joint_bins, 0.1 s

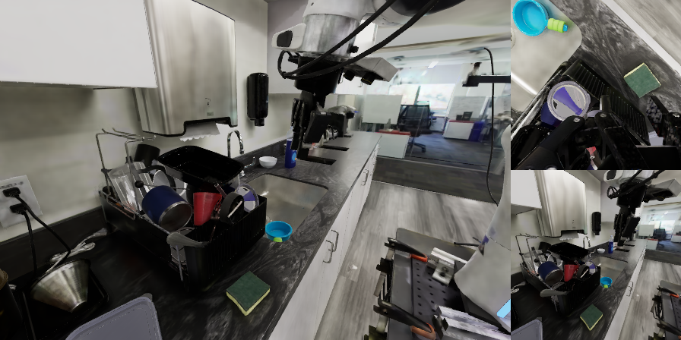R joints 11 -26 15 -141 0 124 -18, 411 182 338, 19 -5 -98, -64 75 -16, 40. Camera 247 570 441, 54 -77 -34, -82 -58 0

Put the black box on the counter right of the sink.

129 134 126 132 125 130 114 117
